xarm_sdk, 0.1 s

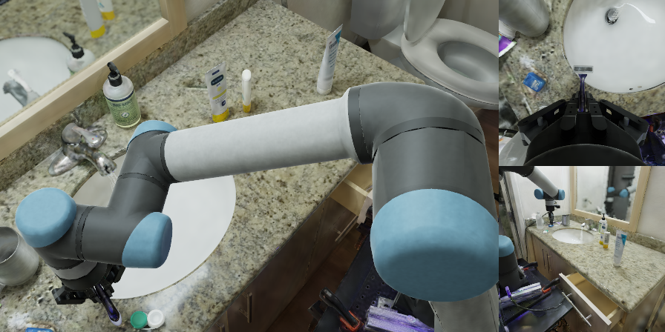R 531 390 78, -1 0 -100, -38 -92 0, 13. Camera 144 503 921, 31 -48 -82, -84 -54 0
arm.set_servo_cartesian([530.7, 390.2, 77.7, 179.8, 0.3, -22.5])
arm.set_gripper_position(127)

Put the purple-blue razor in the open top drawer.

arm.set_servo_cartesian([506.1, 337.6, 143.4, 180.0, 0.1, -22.4])
arm.set_gripper_position(0)
